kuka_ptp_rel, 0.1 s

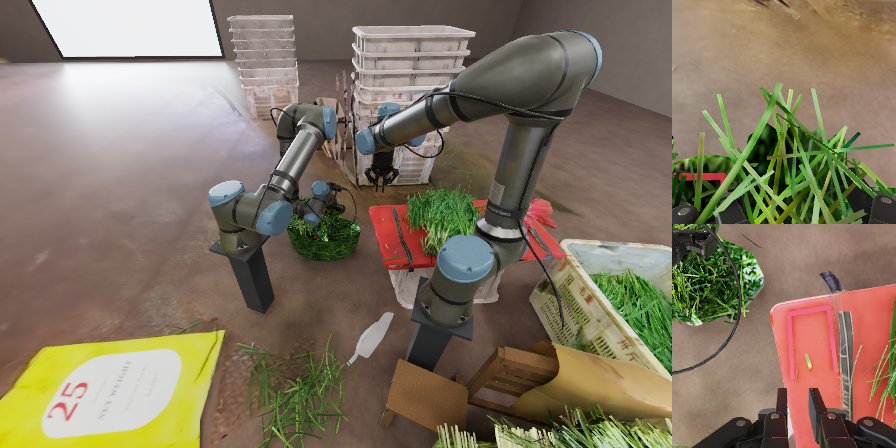R joints -36 -98 -116 -57 91 36, 388 -51 143, 0 -1 -100, 30 -95 1, 20. L joints -91 -158 -121 44 91 0, 569 218 -172, 60 -2 -80, -3 -100 0, 71. Camera -533 -241 745, 70 29 -65, 38 -92 0

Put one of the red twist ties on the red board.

R: GRIP(19.8)
L: PTP_REL {A1 0.01, A2 -0.31, A3 0.21, A4 0.10, A5 0.00, A6 0.01}
L: GRIP(56.6)
